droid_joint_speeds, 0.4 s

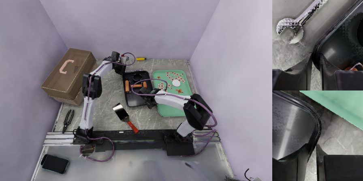R joints 46 93 55 -46 26 107, 240 -122 40, 37 -24 -90, -84 -50 -21, 15. L joints -17 143 124 -40 20 8, 535 89 37, 36 -48 -80, -55 -80 24, 11. Camera -119 8 862, 50 -3 -86, -2 -100 2

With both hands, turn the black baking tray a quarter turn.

[-0.46, -0.18, -0.01, 0.32, -0.25, -1.22, 1.00, 0.08, -0.73, -1.10, 0.50, -0.33, -0.50, 1.00]
